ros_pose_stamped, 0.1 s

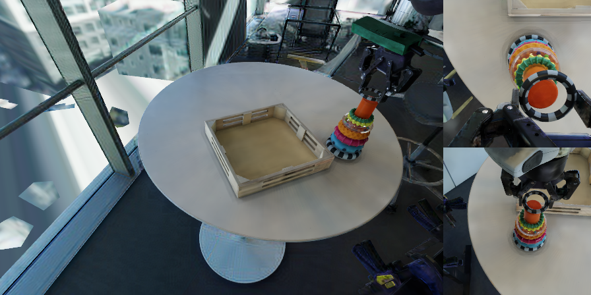R 540 -81 212, 0 2 -100, 99 -15 0, 62. Camera 271 523 549, 60 -34 -72, -48 -88 1
pose: {position: {x: 0.5400, y: -0.0813, z: 0.2120}, orientation: {x: -0.757, y: -0.654, z: -0.007, w: 0.009}}
gripper: {position: 0.0617}

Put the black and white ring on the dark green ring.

pose: {position: {x: 0.5353, y: -0.0839, z: 0.2142}, orientation: {x: -0.755, y: -0.655, z: -0.003, w: 0.000}}
gripper: {position: 0.0221}
